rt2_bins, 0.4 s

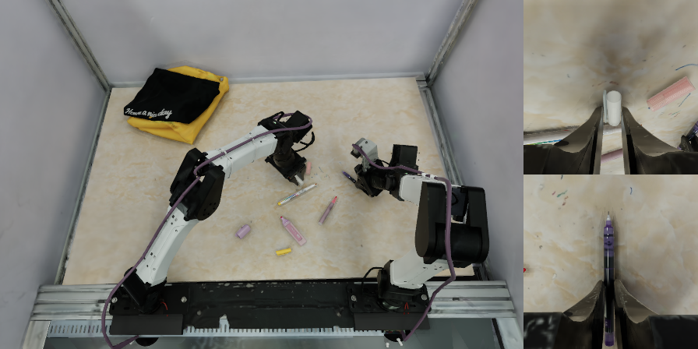R 327 -277 19, 55 48 -69, 67 -75 1, 9. L 349 -93 15, 13 -16 -98, 62 -75 21, 14. Camera -162 -26 962, 49 4 -87, 0 -100 -4

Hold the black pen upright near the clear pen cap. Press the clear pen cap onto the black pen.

0 124 134 159 107 125 143 255 126 131 152 122 110 111 255
